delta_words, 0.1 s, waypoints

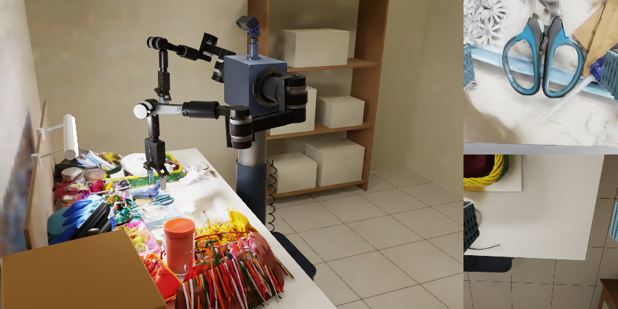R -362 587 2303, -3 100 -2, -40 0 92, 84. L -313 762 1695, 0 100 0, -66 0 76, 84. Base. Camera 872, 0 34 94, 100 0 0

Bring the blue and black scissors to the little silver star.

R away 1 tipaway 0 L right 17 down 42 away 15 cw 1 B500500500
